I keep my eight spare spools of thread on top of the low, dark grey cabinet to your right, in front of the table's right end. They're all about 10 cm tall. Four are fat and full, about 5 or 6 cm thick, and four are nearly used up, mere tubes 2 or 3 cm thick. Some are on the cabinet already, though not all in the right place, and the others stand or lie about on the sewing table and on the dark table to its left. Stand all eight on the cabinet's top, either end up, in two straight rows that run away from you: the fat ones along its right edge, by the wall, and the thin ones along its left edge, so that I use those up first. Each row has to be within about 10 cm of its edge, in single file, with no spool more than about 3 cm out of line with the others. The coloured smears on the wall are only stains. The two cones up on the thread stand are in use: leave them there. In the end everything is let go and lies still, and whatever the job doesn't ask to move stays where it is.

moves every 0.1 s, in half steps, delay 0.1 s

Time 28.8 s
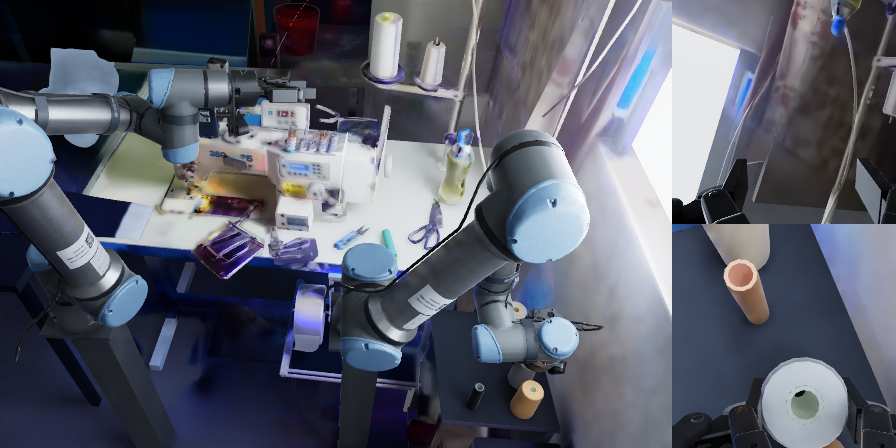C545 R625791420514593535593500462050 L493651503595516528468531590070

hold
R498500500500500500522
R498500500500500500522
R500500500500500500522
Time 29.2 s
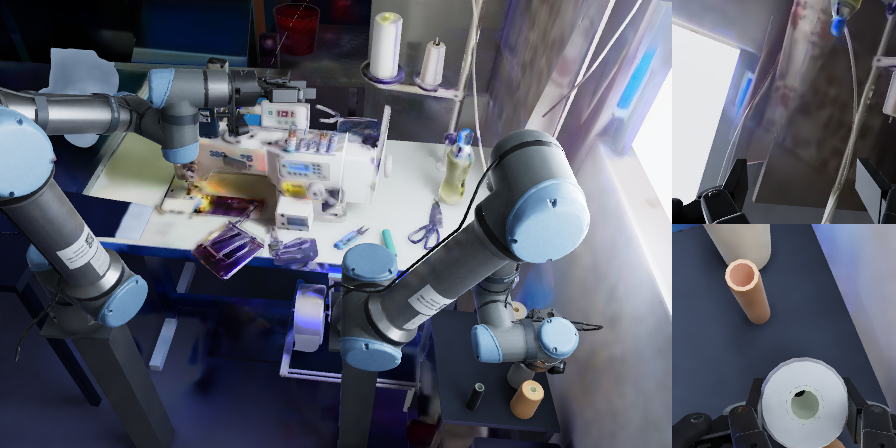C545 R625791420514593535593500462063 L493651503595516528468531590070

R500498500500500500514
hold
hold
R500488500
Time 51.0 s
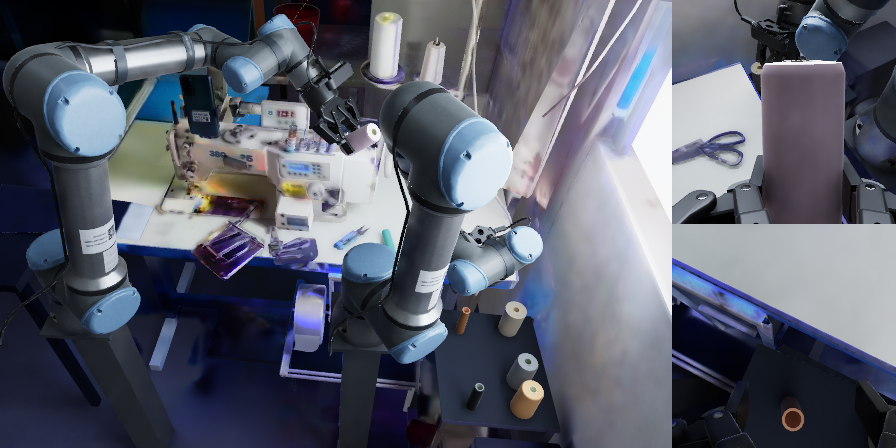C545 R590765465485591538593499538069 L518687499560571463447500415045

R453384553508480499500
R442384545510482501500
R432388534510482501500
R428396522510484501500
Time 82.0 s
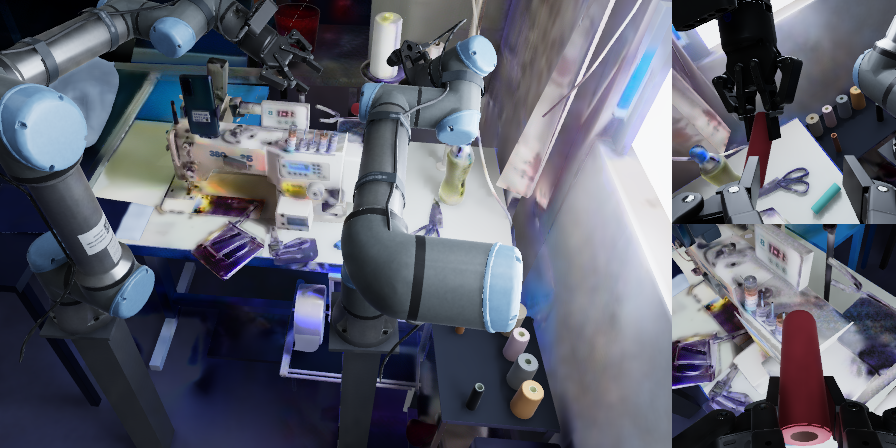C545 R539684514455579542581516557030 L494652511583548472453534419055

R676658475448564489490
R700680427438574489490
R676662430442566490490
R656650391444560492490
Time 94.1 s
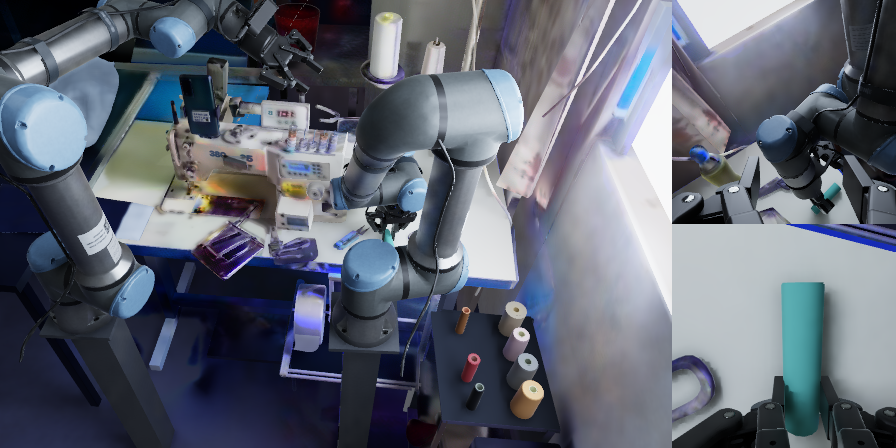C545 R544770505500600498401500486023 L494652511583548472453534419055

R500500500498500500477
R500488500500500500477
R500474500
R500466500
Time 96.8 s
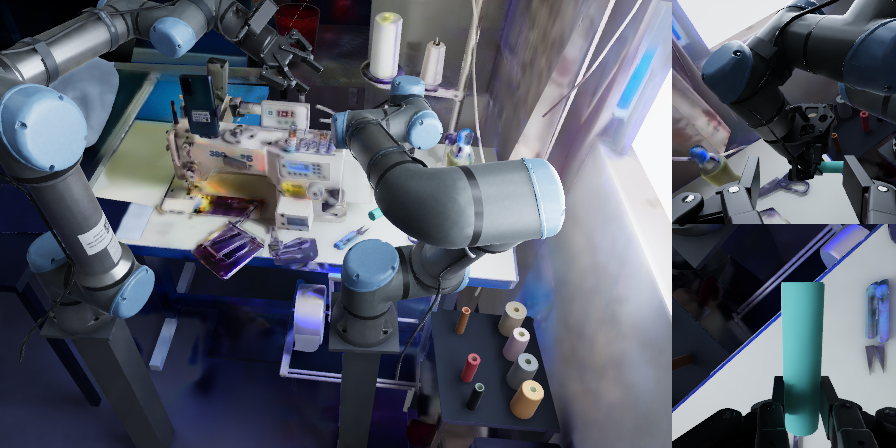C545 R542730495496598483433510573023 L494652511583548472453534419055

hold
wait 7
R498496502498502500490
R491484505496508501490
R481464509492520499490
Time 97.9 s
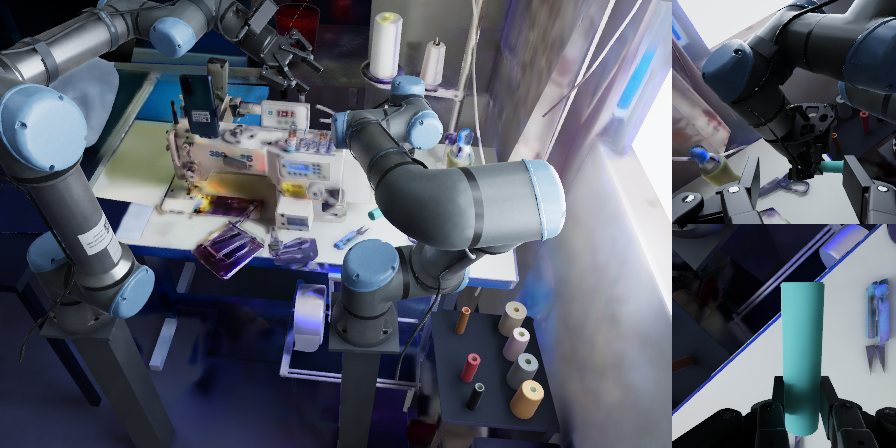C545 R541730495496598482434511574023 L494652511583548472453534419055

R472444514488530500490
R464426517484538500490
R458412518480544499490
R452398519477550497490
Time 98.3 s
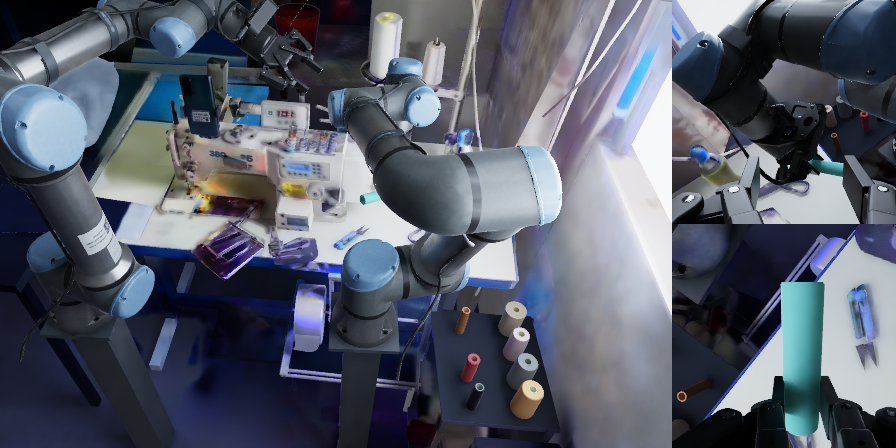C545 R535715498491596472455521587023 L494652511583548472453534419055

R448390518473554494490
R446382516471558492490
R445376512468560490490
R445374510468560488490
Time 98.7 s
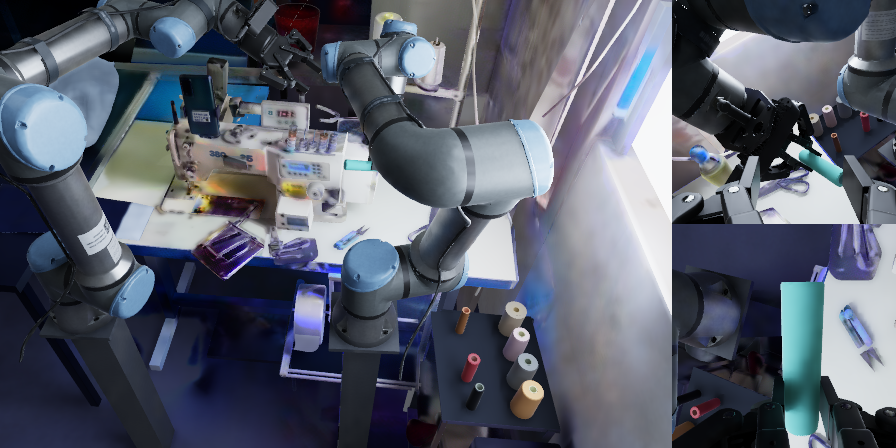C545 R526697500484591461486537592023 L494652511583548472453534419055

R447376508466558487490
R448380503465556483490
R454386501467552482490
R458396500469546482490
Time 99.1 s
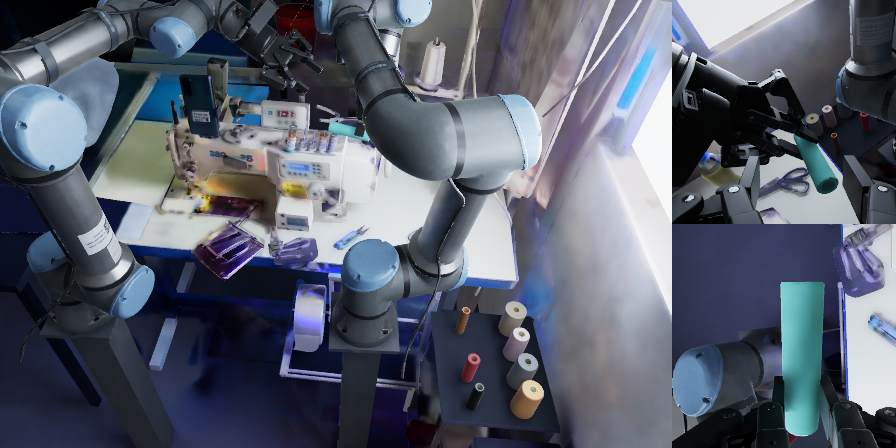C545 R516673500476582448525557578023 L494652511583548472453534419055

R464410499474538486490
R467426499478532487490
R475444497482524488490
R486466498489516492490
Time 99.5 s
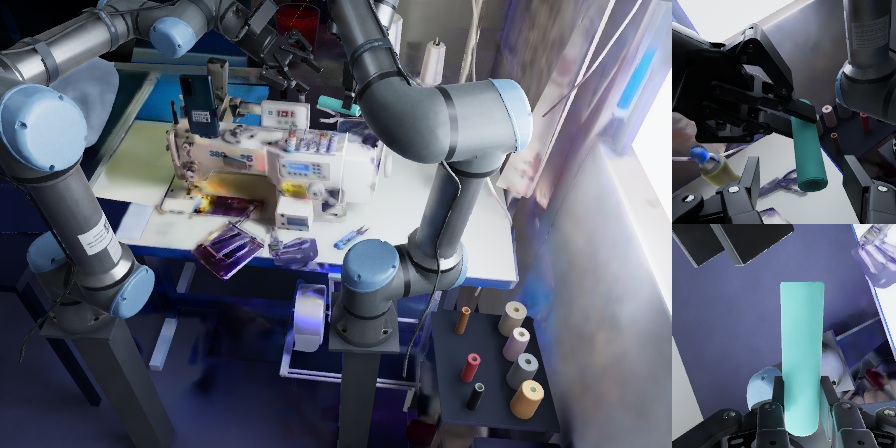C545 R512661500472577443543563564023 L494652511583548472453534419055

R494484499495506497490
R498494500
R498496500
hold
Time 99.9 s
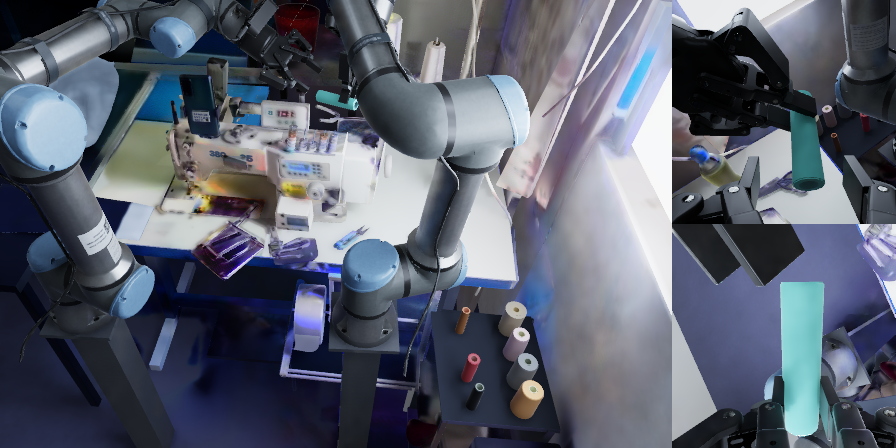C545 R511659500472576442546564562023 L494652511583548472453534419055

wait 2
L499522506
L495560519
L491578523
L494552515
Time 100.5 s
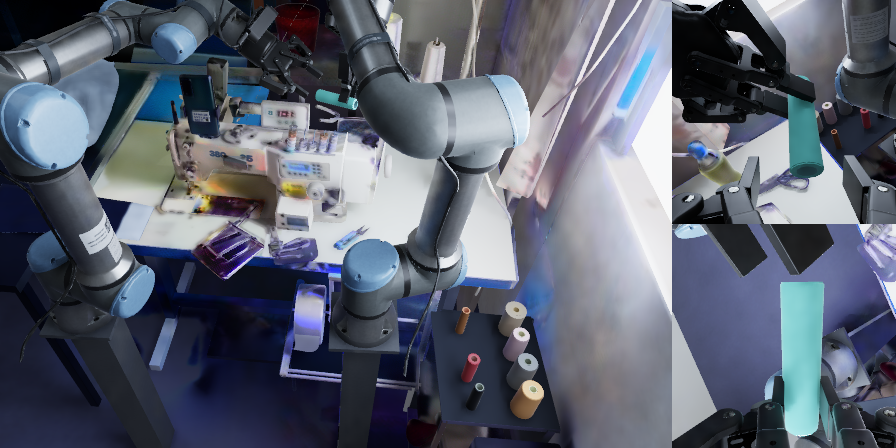C545 R511659500472576442546564562023 L493660513583548472453534419055

L499518504
hold
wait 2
L513500492
L541498474
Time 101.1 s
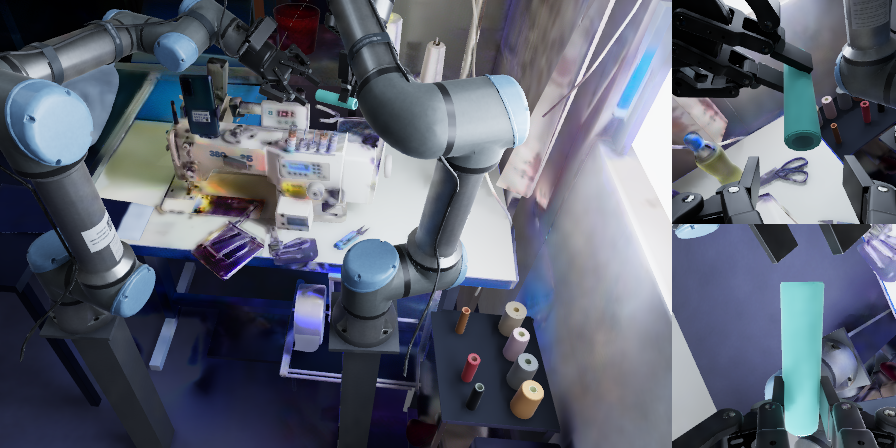C545 R511659500472576442546564562023 L493662514583548472453534419055

L564496456500500498500
L559496457
L531498475
L507500493
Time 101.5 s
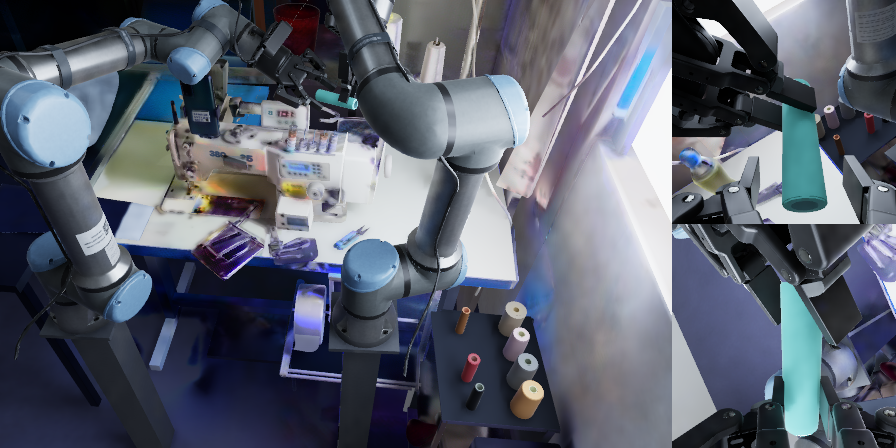C545 R511659500472576442546564562023 L502661507583547472453534419055

hold
hold
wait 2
L500500500500500500460
L500500500500500500460
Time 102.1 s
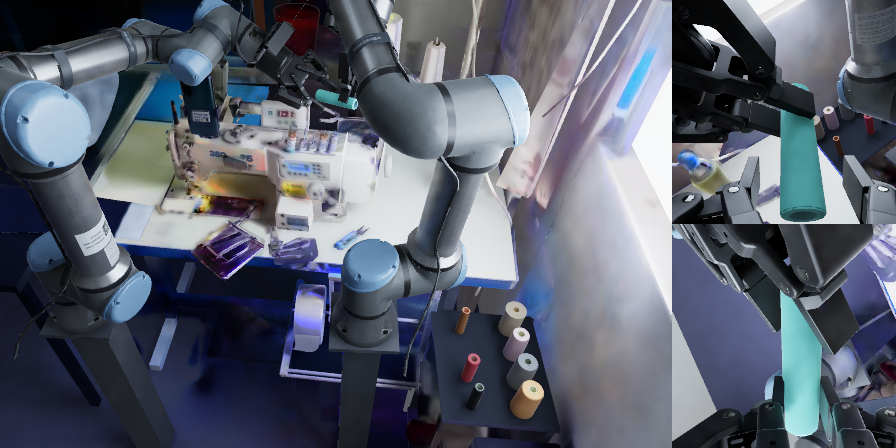C545 R511659500472576442546564562023 L502661507583548472453534419046

L500500500500500500460
L500500500500500500463
L500500500500500500474
L500498500500500500474
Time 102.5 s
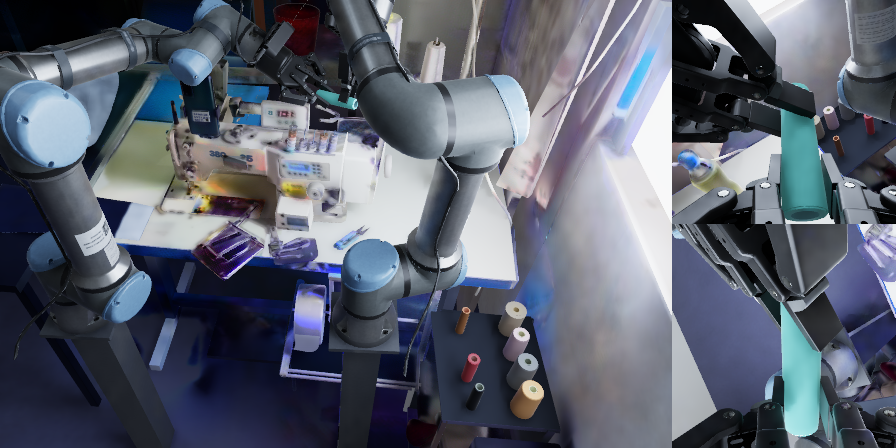C545 R511659500472576442546564562023 L502661507583548472453534419027

L500498500500500500474
hold
R500500500500500500527
R500500500500500500527
R500500500500500500527
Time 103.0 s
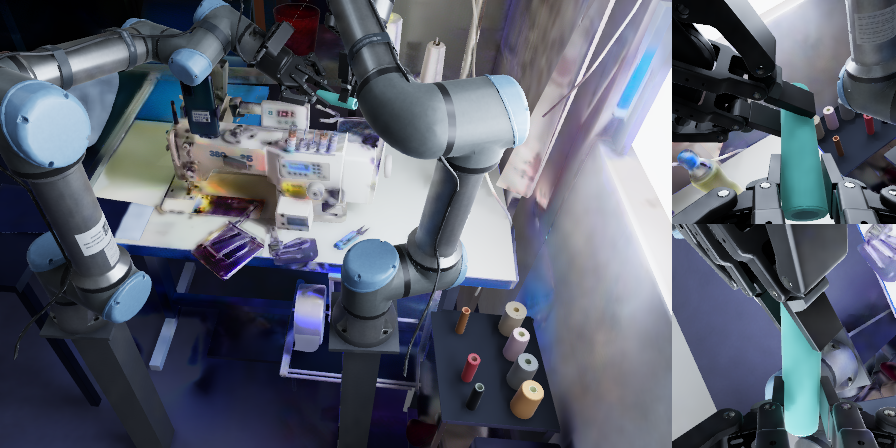C545 R511659500472576442546564562032 L502661507583548472453534419027

R500500500500500500518
R500500500500500500506
R500498500
R505490507
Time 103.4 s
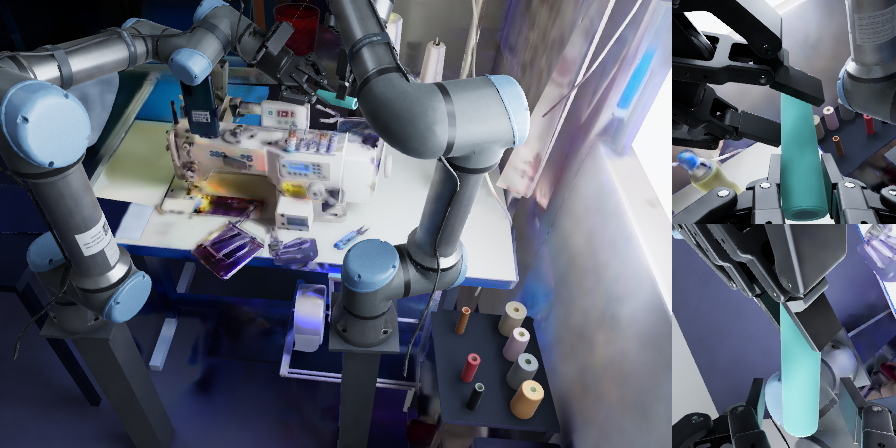C545 R511659500472576442546564562050 L502661507583548472453534419027

R508480515
R511476521
R511476519
R511478519
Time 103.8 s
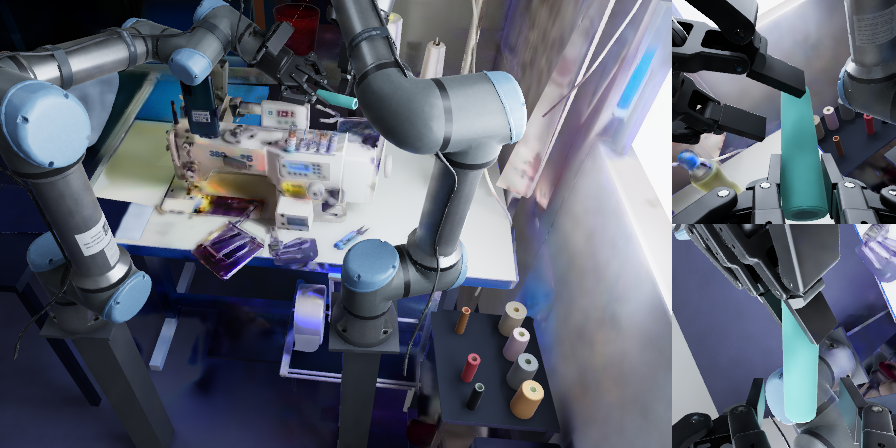C545 R512655503472576442546564562050 L502661507583548472453534419027

R511476519
R509476521
R509478519
R506488511
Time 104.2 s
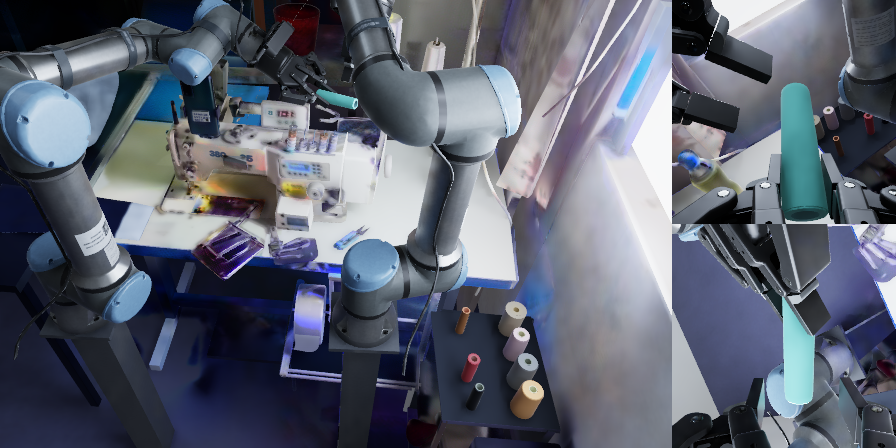C545 R514650507471576442546564562050 L502661507583548472453534419027

R505496503
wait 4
R500502500502502502500
R503506495511508508500
R507512489523514517500
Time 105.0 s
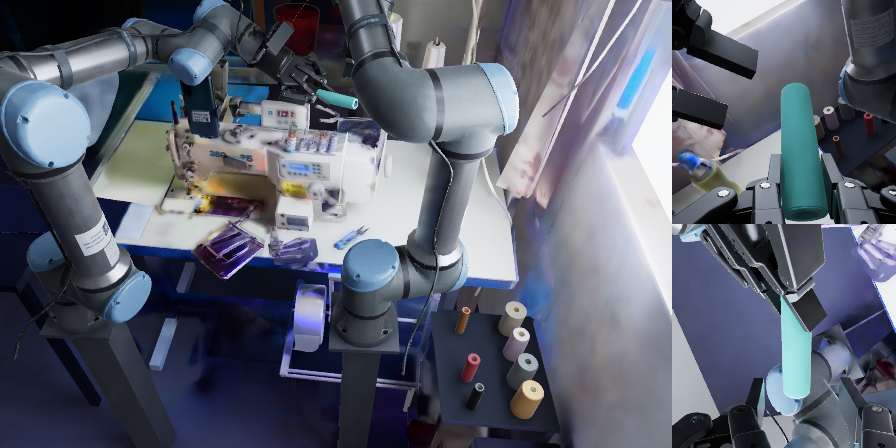C545 R514650507470577444546564562050 L502661507583548472453534419027

R510514482536522523500
R509516479544524528500
R511516476551528529500
R510516474555526529500
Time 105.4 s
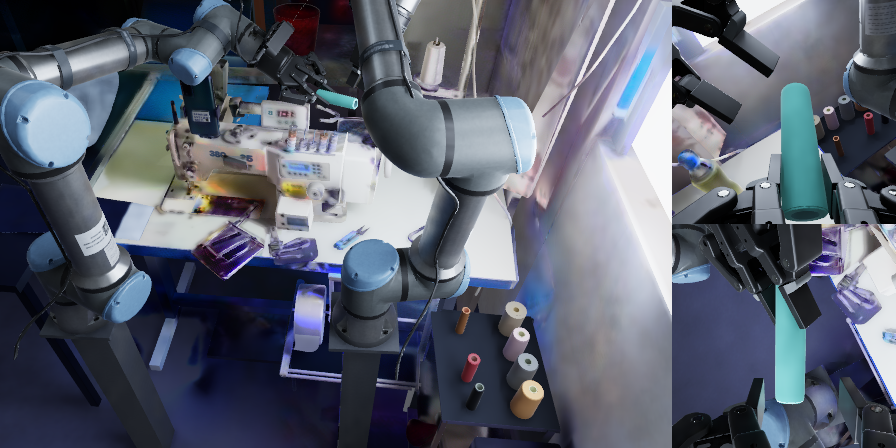C545 R516653504450581471546554571050 L502661507583548472453534419027

R510514474556524526500
R508512473554520525500
R506510475547516520500
R505506477538512513500
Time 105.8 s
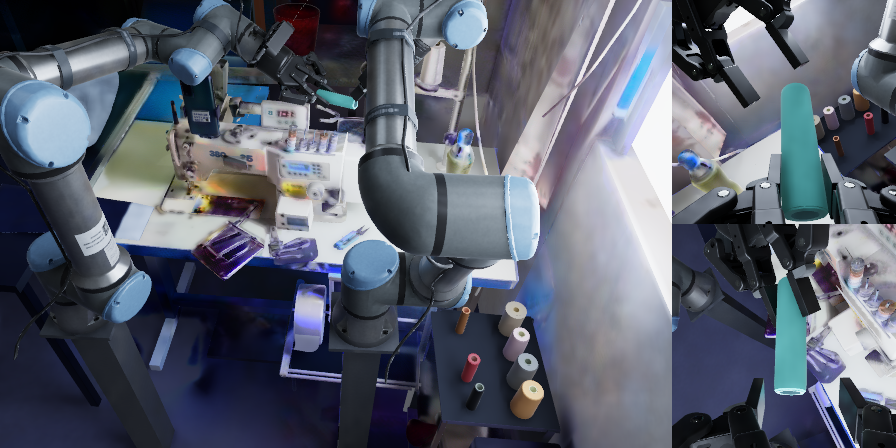C545 R518655499436576506549535580050 L502661507583548472453534419027

R502504486523508507500
R501502494510504503500
hold
hold
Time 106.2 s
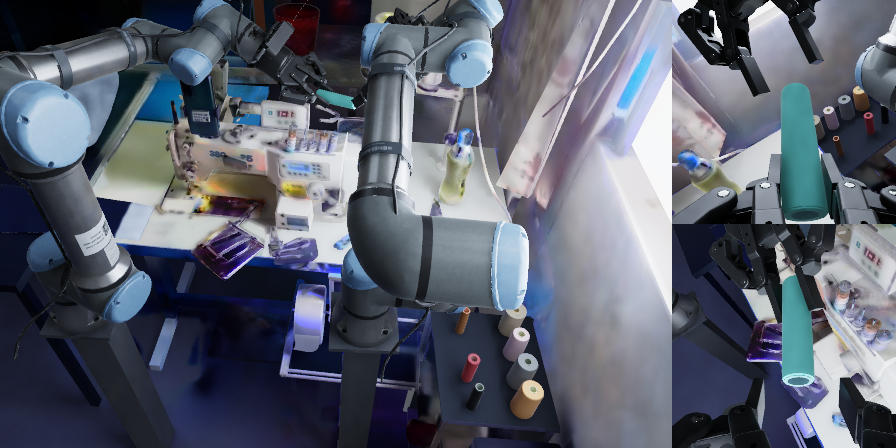C545 R518656497434573516551528581050 L502661507583548472453534419027

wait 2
R500502498506500501500
R502506498521502503500
R503508495539504505500
R505510491549504505500
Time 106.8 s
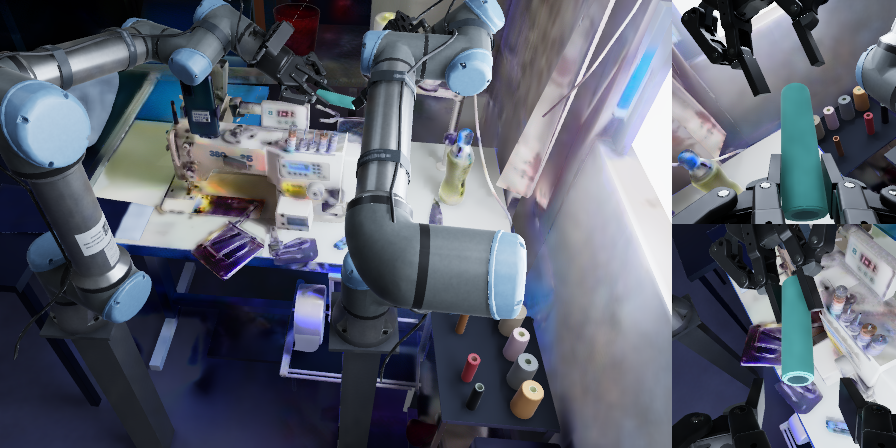C545 R518657497433570525552520583050 L502661507583548472453534419027

R504508487549504503500
R503508490535502501500
R501504494516502500500
hold
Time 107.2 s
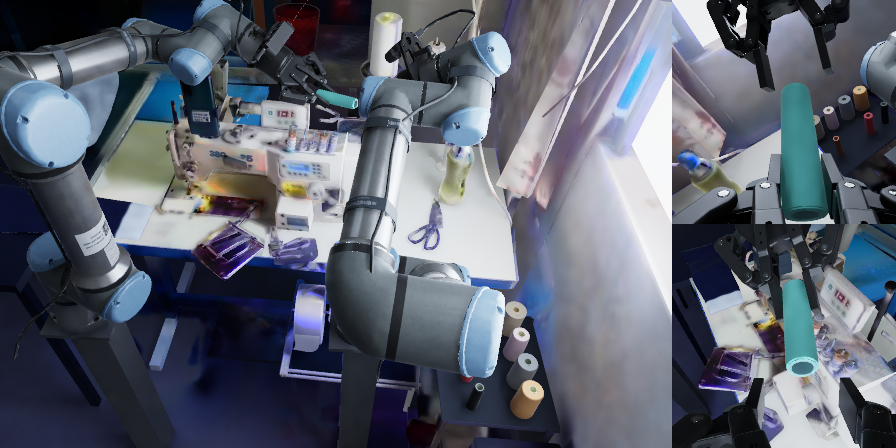C545 R519658495433562542553500585050 L502661507583548472453534419027

hold
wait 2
R489502510
R464508527500498498500
R436510544
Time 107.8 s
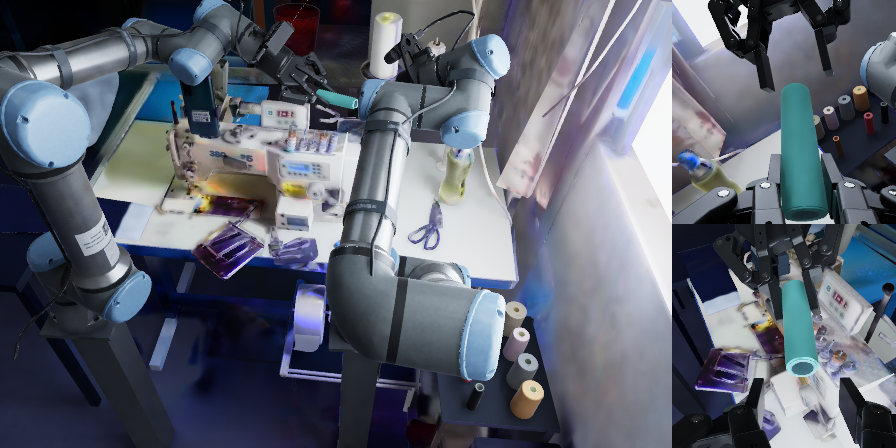C545 R517659497433562542553500585050 L502661507583548472453534419027

R435506538500498502500
R462502520
R488500504
hold
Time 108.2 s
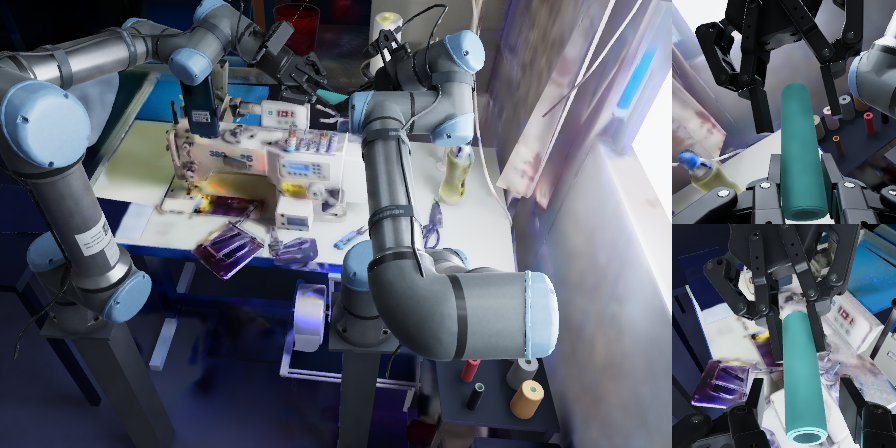C545 R509660502433561541553500585050 L502661507583548472453534419027

hold
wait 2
R500500500500498500460
R500500500500498500460
R500498500500500500460
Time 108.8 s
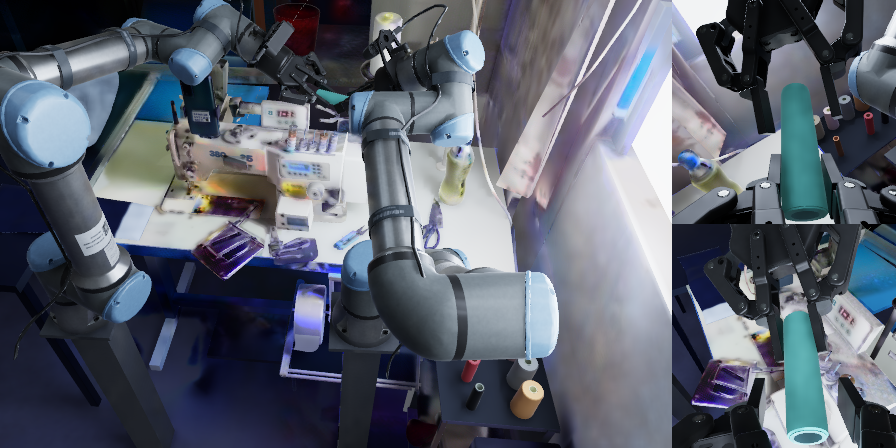C545 R509660502432561541552501585033 L502661507583548472453534419027

R500496500500500500467
R500496500500500500476
R500498500500500500476
R500498500500500500476
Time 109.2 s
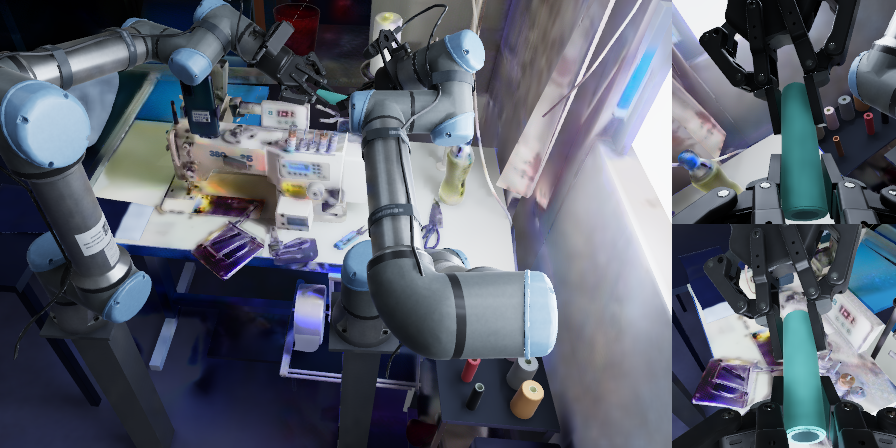C545 R509660502432561541552501585024 L502661507583548472453534419027

hold
L500502500500500500525
L500502500500500500525
L500502500500500500525
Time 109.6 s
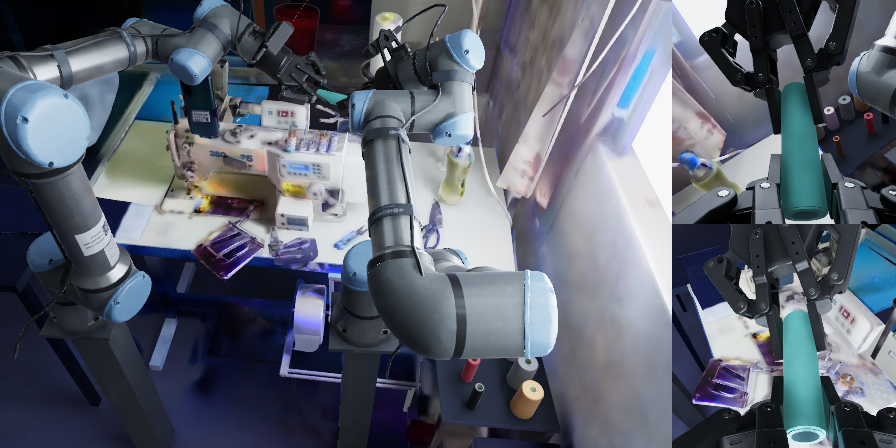C545 R509659502432561541552501585024 L502661507583548472453534419035

L500502500498500500516
L498500500
hold
L490492503
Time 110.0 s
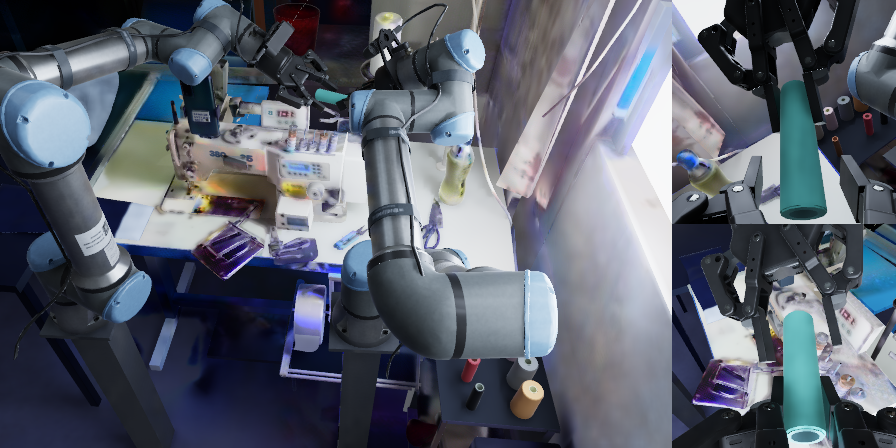C545 R509659502432561541552501585024 L502661507583548471453533418052

L482484505
L475478508
L473476508
L473476508
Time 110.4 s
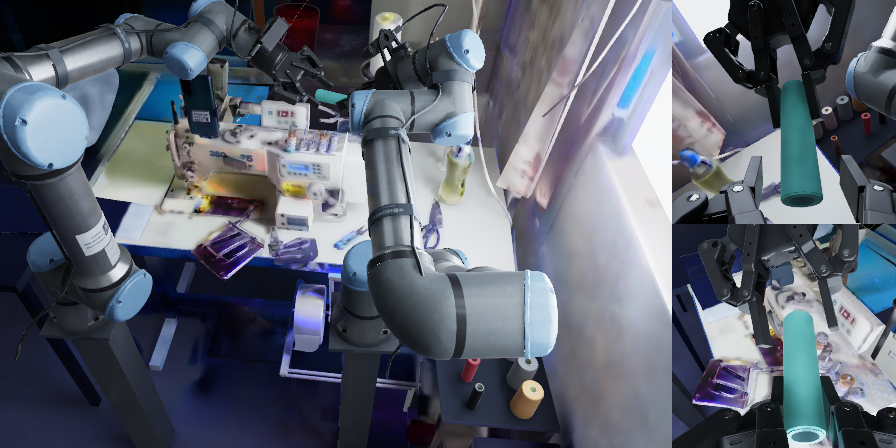C545 R509659502432561541552501585024 L498658508583548471453533418052

L473476506
L475478506
L477480505
L484486504
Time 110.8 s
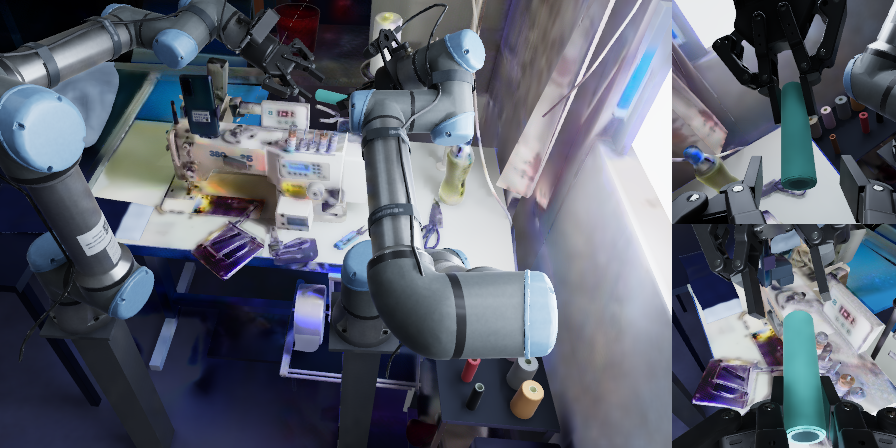C545 R509659502432561541552501585024 L494655509583548471453533418052

L494492501
hold
hold
hold
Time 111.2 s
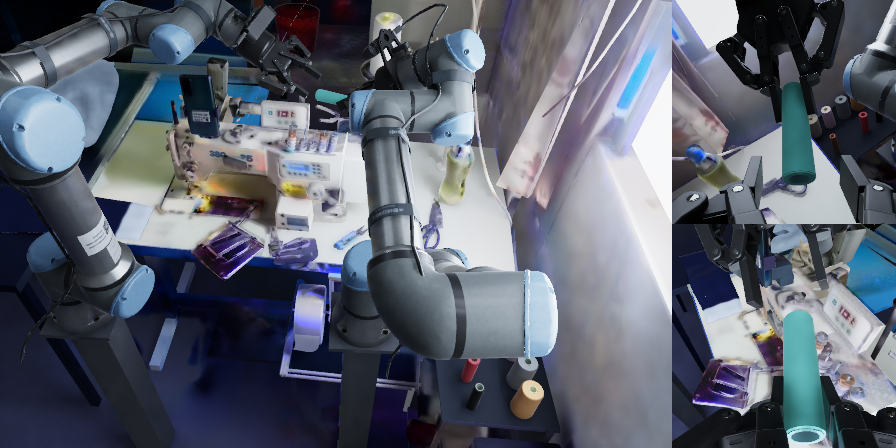C545 R509659502432561541552501585024 L493654509583547472453534418052

hold
R509510509496506499490
R540538529484522498490
R586580550467544495490
R640624561449566495490
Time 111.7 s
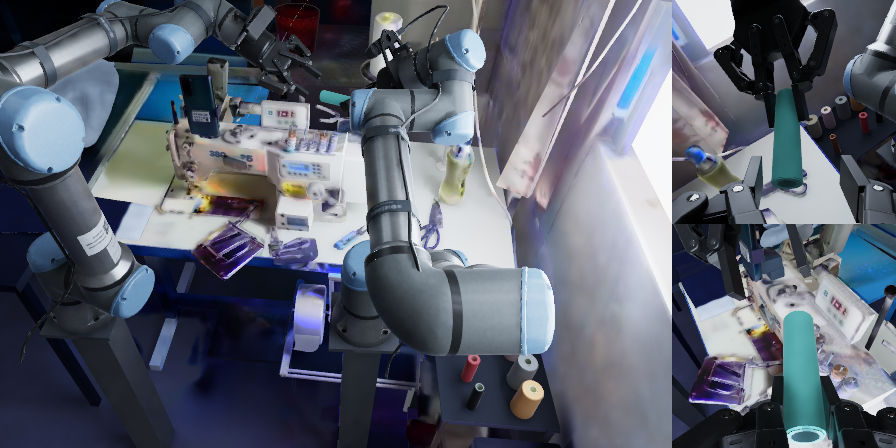C545 R516665506438566543562507578024 L493654509583547471453534418052

R685662550435584495490
R723690519425598499490
R742708471419608499490
R658636463448572501490
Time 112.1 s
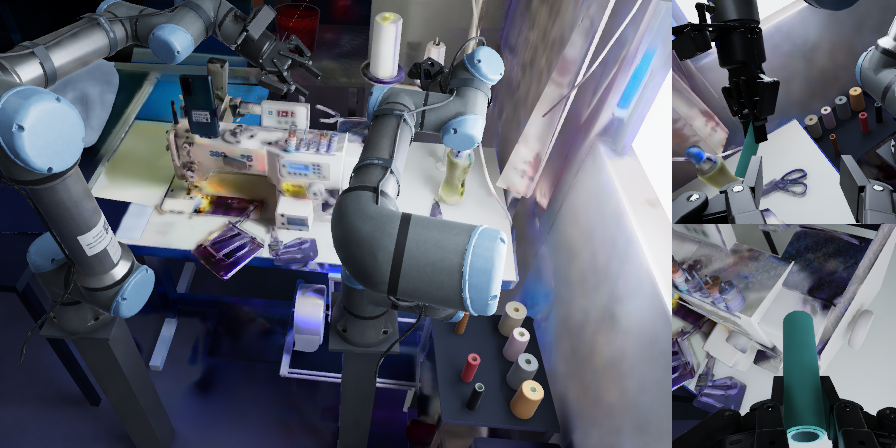C545 R558701509467588535594530514024 L493654509583547471453534418052

R655638427446574502490
R659650382438582505490
R638634393446572504490
R609620371450568505490
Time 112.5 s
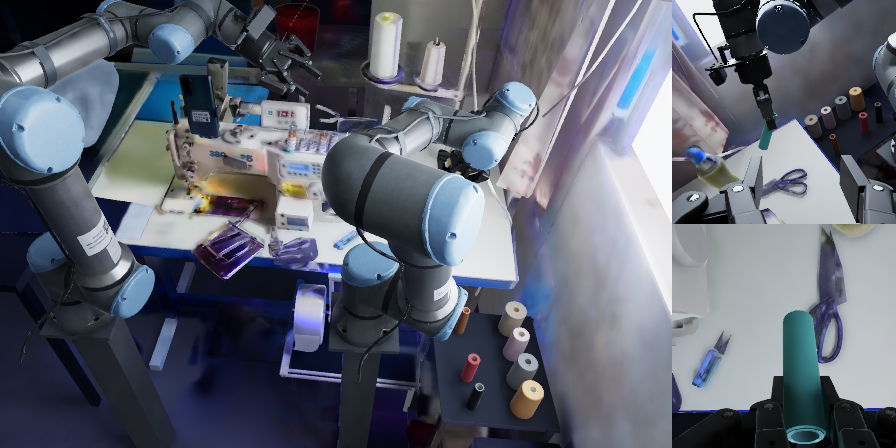C545 R582723493477596517589528464024 L493654509583547471453534418052

R597622345447570508490
R607650289431590512490
R566618311443572510490
R533584350457554508490
